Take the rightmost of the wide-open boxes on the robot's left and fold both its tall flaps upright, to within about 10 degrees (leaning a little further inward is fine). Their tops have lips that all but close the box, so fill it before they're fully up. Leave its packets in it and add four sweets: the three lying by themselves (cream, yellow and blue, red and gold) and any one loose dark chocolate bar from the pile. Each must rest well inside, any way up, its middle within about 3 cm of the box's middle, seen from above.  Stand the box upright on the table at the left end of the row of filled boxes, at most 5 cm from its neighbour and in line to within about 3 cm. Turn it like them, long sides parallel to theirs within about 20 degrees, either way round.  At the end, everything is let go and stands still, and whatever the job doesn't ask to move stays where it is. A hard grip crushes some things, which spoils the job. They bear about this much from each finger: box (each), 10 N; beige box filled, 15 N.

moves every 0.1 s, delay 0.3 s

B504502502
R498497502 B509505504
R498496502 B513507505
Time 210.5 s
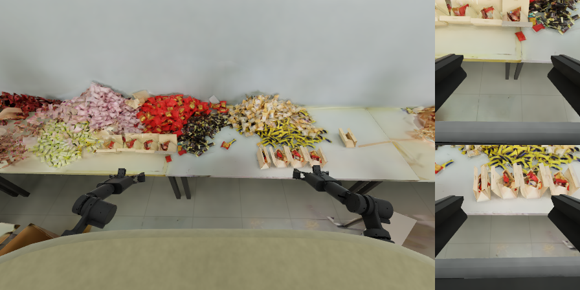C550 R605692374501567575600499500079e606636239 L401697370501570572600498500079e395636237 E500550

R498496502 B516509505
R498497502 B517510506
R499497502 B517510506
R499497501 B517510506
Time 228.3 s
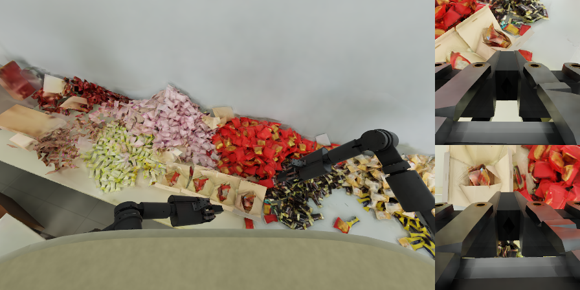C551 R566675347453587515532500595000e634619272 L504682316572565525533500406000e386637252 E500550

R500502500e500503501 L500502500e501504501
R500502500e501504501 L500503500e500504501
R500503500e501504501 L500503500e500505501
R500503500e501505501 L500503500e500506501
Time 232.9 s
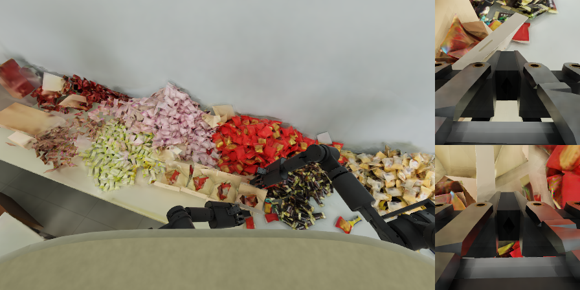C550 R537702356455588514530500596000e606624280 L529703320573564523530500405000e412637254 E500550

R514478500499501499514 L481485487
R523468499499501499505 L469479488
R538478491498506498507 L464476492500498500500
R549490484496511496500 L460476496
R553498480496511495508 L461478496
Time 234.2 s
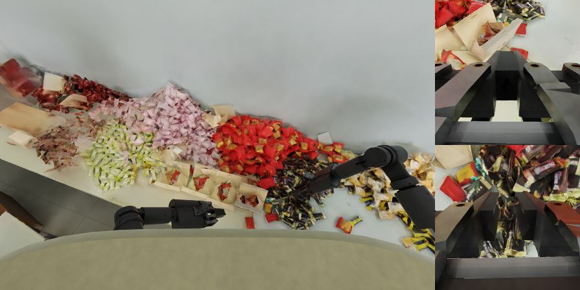C550 R585691341471594515560505580019e637620264 L502681314573564526533500406000e391640242 E500550

R554503477495511496508
R554502477495511496511
R554502478496511496508e520486477
R554503477496512496512e518486477 Le505501496
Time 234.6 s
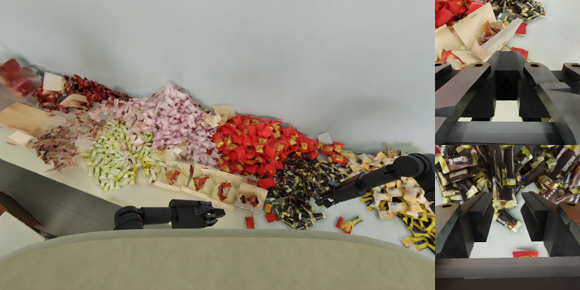C550 R608692331480597514573505568031e649615254 L502681314573564526533500406000e391640241 E500550

R553503477496512496508 Le506501495
R553503477496511496511
R553503477495511496508
R554504477495512495512
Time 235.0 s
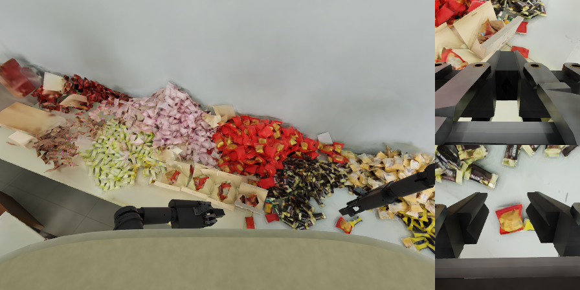C550 R631692322488599511584504554043e657608245 L501682314572564526533500406000e392640241 E500550

R552505478496512496508
R553508478496509497509
R553510477496507497506
R554512477498505498500
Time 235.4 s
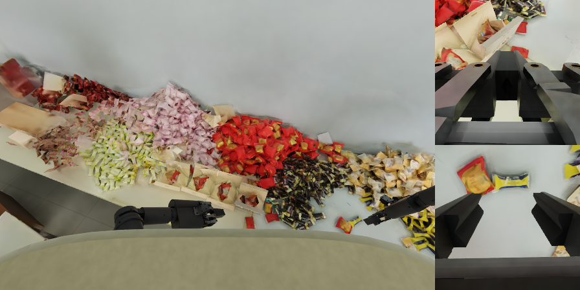C550 R654694312496600506593502537054e663601238 L501682314572564526533500406000e392640241 E500550

R555514477498501499500
R547515479
R541514483499501500500
R527510489
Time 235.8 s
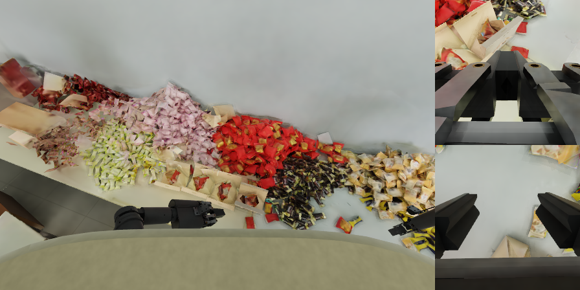C550 R678698303500600501596500530060e665598234 L501682314572564526533500406000e392640240 E500550

R516505494
R507502498
R502501499
hold
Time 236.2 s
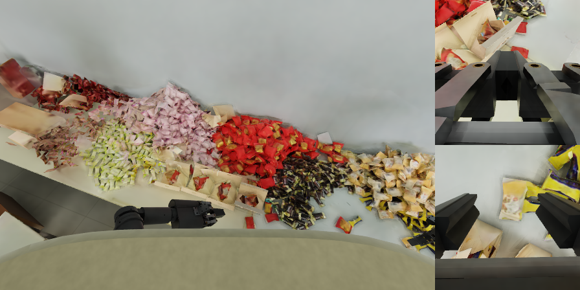C550 R693703296500600500596500529060e666598234 L501682314572564526533500406000e392640240 E500550

hold
hold
R501506499499503500460
R502511497499505500460
R503516496500506499460
